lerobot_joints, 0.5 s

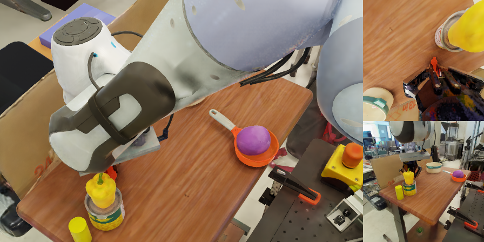R joints 22 36 -14 -110 13 144 29, 620 94 17, 0 0 -100, 48 88 0, 15. Camera 218 385 743, 39 -50 -77, -79 -61 0
{"j1.pos": 22.1, "j2.pos": 36.0, "j3.pos": -13.7, "j4.pos": -109.5, "j5.pos": 12.7, "j6.pos": 144.5, "j7.pos": 29.1, "grip.pos": 17}

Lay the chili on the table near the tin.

{"j1.pos": 22.1, "j2.pos": 36.2, "j3.pos": -13.7, "j4.pos": -109.1, "j5.pos": 12.6, "j6.pos": 143.8, "j7.pos": 29.2, "grip.pos": 47}
